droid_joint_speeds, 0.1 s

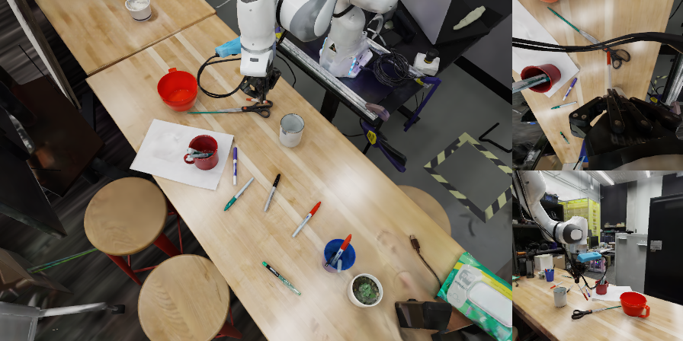R joints 13 -12 -9 -144 4 133 -82, 443 51 161, 1 11 -99, -99 13 1, 6. Camera 886 531 962, -30 -34 -89, -75 66 0

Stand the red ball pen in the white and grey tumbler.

[0.33, -0.45, -0.39, -0.18, 1.04, -0.16, -0.49, 1.00]
